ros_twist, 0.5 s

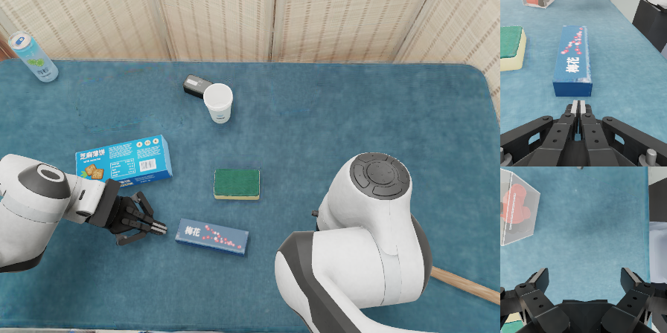R 379 -169 138, -8 1 -100, -99 13 8, 85. L 422 191 35, -16 -78 -60, -98 18 2, 1. Camera 245 -27 865, 38 2 -93, 4 -100 0

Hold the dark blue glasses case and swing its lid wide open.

right_twist: {linear: {x: 0.002, y: 0.108, z: -0.023}, angular: {x: -0.04, y: -0.21, z: 0.01}}
right_gripper: {position: 0.085}
left_twist: {linear: {x: 0.001, y: 0.000, z: 0.000}, angular: {x: -0.01, y: -0.01, z: 0.02}}
left_gripper: {position: 0.000}
